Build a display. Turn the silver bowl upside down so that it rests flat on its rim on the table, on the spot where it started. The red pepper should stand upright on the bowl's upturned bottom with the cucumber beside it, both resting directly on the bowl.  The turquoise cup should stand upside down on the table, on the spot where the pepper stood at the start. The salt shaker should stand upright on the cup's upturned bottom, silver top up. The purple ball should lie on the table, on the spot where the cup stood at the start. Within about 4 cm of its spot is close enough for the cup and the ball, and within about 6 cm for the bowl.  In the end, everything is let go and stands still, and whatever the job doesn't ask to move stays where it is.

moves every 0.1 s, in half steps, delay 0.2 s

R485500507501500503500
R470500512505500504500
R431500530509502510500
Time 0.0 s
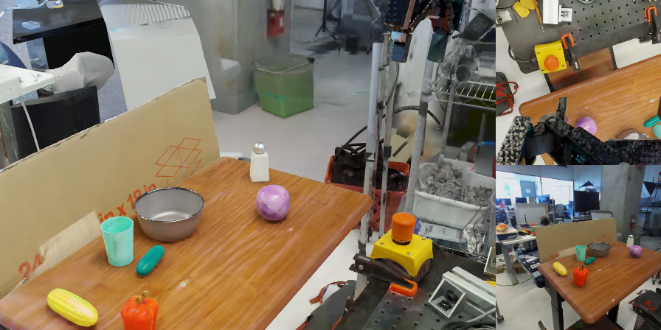C527 R556563447487598486427481434088e631478357

R397500543513504516500
R362514556516506521460
R342528565517506523460
R336556570518508526460
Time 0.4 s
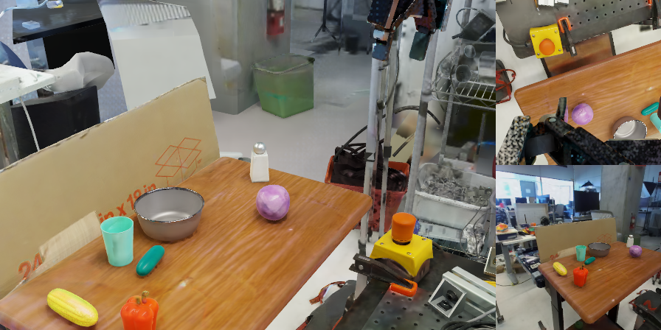C527 R548563451481598492428481433087e629477360

R338578570518508526467
R345598569518508526477
R354614568519506524487
R370616563519504524500
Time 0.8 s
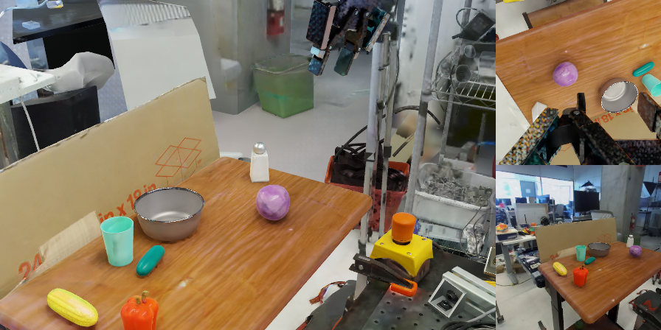C527 R528568459470595502429478433056e621473369

R385612564518504521500
R406602559517504517500
R418588560519502513500
R426576556519502511500
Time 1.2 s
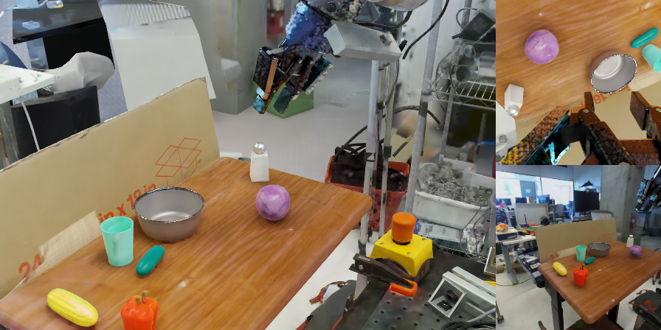C527 R506587466456589511430473434042e601472384

R431570554519500511500
R434570552517500511500
R432574552519500513500
R427580554519502513500
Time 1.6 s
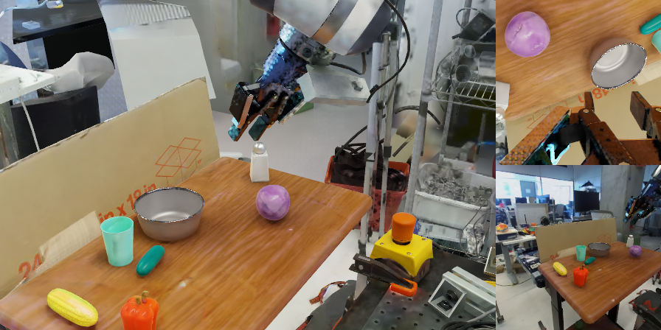C527 R496599471450585517431472434042e582475391

R424588555520502514500
R427586559519504511500
R431582555519502511500
R442564549516502510500
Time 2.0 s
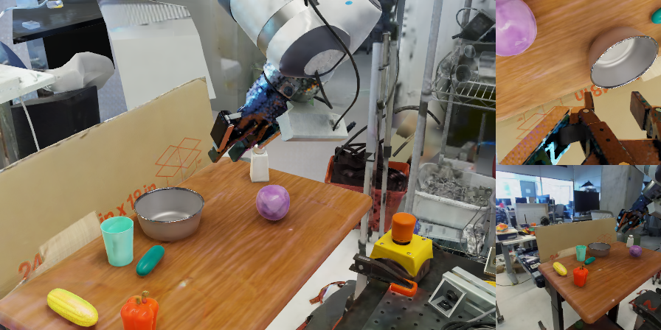C527 R488610474444579523432471433042e568482395

R454546545514500509500
R469522538511500506500
R481504529509500503500
R485494522508500503500
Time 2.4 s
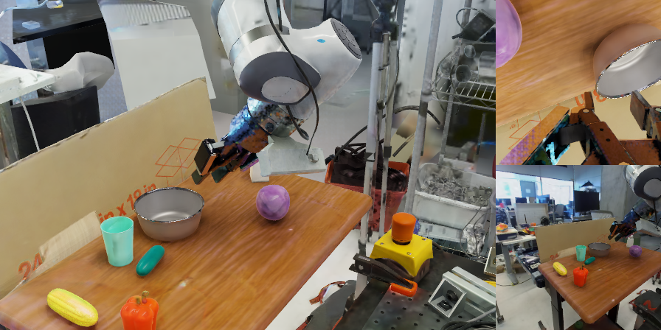C527 R481621478441576528432472432042e557489400

R488490515506500502500
R491490514
R493492512
R496496511
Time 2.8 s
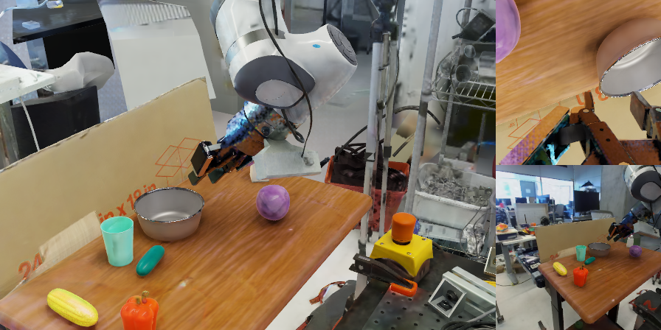C527 R479622480440575529432472432042e555491400

R498498506
hold
hold
hold
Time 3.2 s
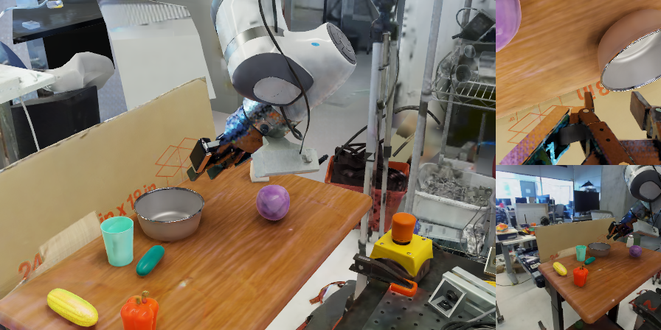C527 R479621481440574530432473431042e555491400

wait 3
R497508503
R492518504
R485536507
R479550511
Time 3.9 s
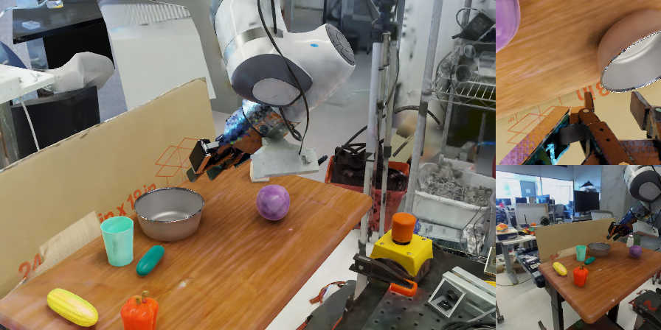C527 R478621481440574530433473431042e554491400

R476556513
R476558513
R481544512
R486528510
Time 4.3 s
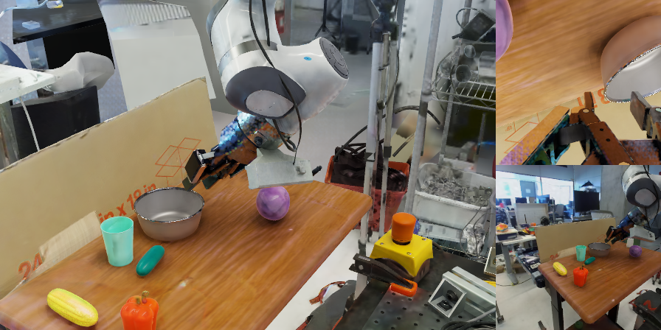C527 R476627482440574530433473431042e550496402

R491514507
R494502504
R497498503500500500460
R498498499500500500460
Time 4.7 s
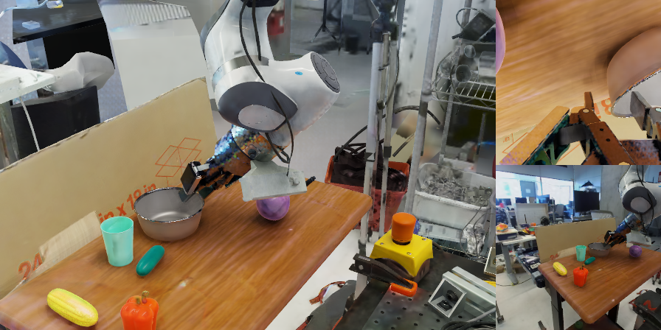C527 R474632483440574530432473431042e547500403

R500500500500500500462
R501500498500500500472
R501500498500500500481
R501500498500500500491
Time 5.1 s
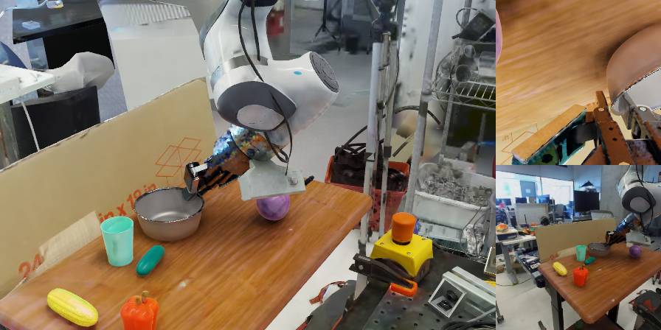C527 R474632484440574530433473431019e546500403

hold
hold
R503492499
R503484499
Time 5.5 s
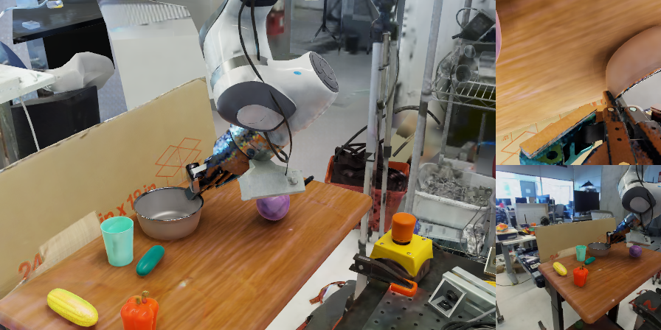C527 R474631484440574530433473431005e546500403

R503468497493504502496
R504454495488506504496
R505444491471516510496
R509440486456522516496
R516448480439532522496
R519456477426538528496
R517466470416542531496
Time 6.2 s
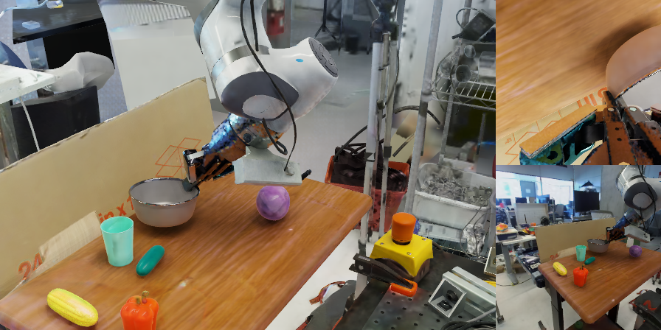C527 R473627484438574526429462440004e550497404

R515474465411542533496
R510482457411542533496
R505488451409542533496
R501494445410542531496
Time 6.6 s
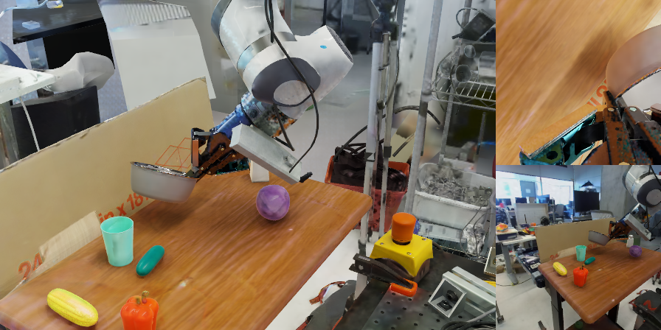C527 R474624483431571512429434476004e556494409

R495500443408542530496
R493502444408542530496
R488504446407544532496
R484502451409544533496
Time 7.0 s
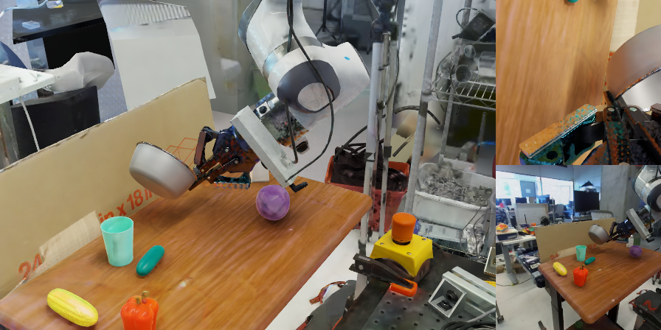C527 R474624479422562501438423515004e559494413

R481500453409546533496
R477492453407546532496
R474486454407544532496
R472480455407544534496
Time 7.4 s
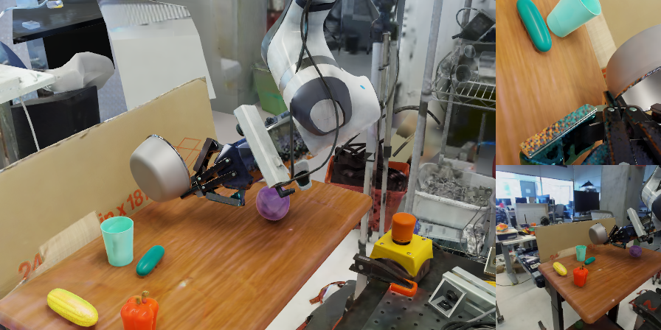C527 R471625473413548496459430558004e560496417

R473478458407544534496
R473478462406544536496
R474480467406544536496
R472480471406544536496
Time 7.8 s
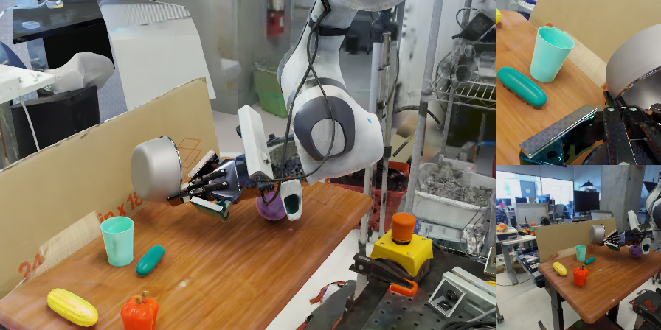C527 R466625467405531501489462592004e561499421

R471480474406544536496
R472480477413540534496
R475478480417536534496
R481480482435526527496
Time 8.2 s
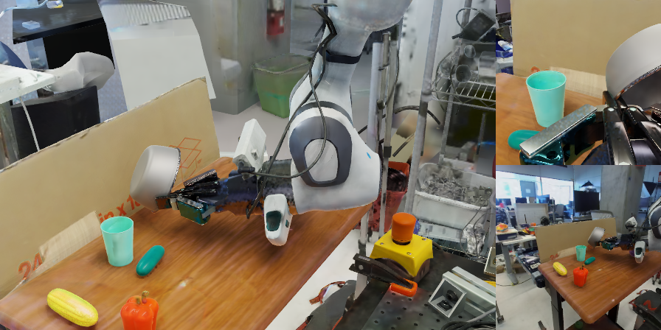C527 R462624464403518514515503599004e560502424

R488480487447520523496
R493480489464512517496
R499480491476506513496
R502482490484502509496
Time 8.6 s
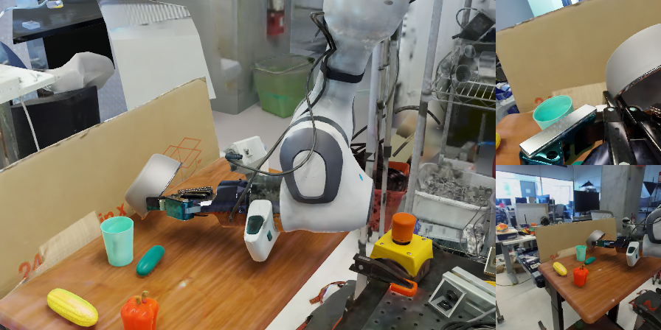C527 R459623463404513524527531591004e560504425

R502482490486500508496
R500482489486500508496
R499482487486500508496
R500484487489500507496
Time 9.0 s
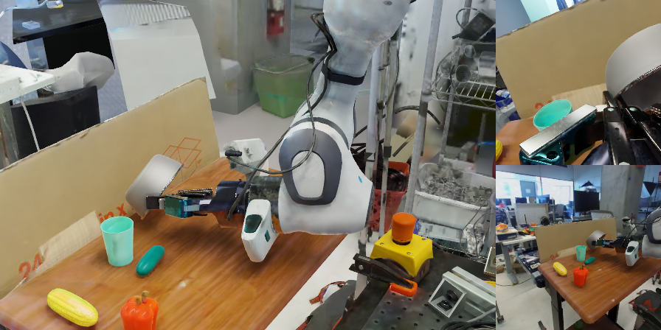C527 R459623463404512526529535589004e560504426

R501488492494498504496
R502490494
R501492496
R501494496
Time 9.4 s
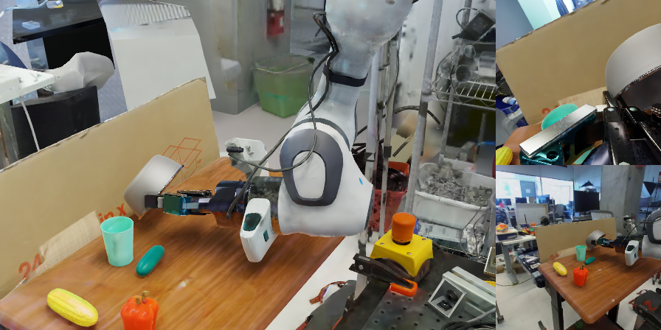C527 R458622462404511526528541587004e561504426

R500494496
R500496496
hold
hold
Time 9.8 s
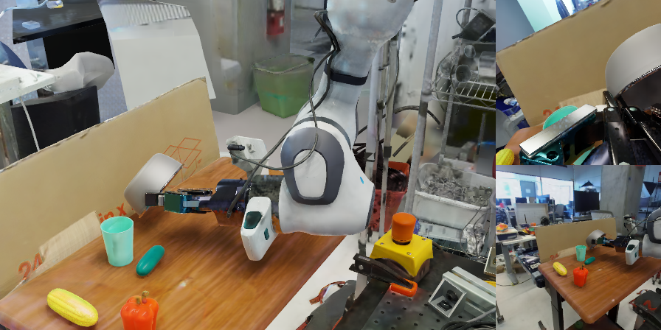C527 R459621462404510526528541587004e562503426

hold
R502504501
R501504503
R501504503
